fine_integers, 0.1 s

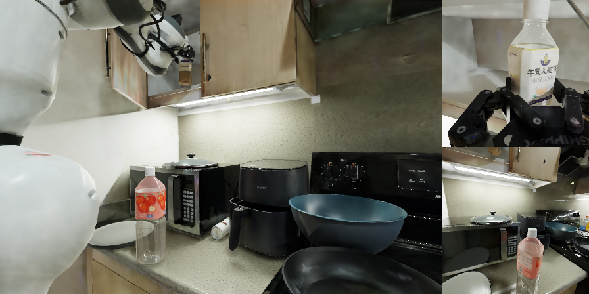R 719 340 713, 97 25 -5, 25 -97 0, 65. Camera -39 -291 316, 86 51 0, 51 -86 -1
71867,34039,71262,-21435,-2769,-20341,6482

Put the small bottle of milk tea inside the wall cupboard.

75002,34930,71383,-21436,-2701,-20404,2760
